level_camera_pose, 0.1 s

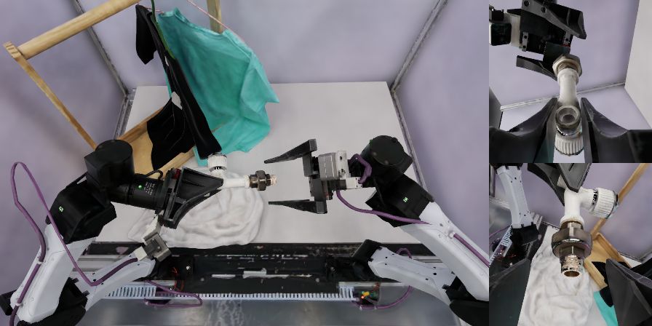R 36 529 256, -99 -6 -11, -8 -40 91, 78. L -77 513 238, 97 19 -15, -17 98 10, 23. Camera 970, -3 87 49, 100 4 0
R509632314401494489492460591078 L481628309597519485483598510023

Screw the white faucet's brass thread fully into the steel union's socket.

R503631315401491491496457590070 L481628309597519485483598510010
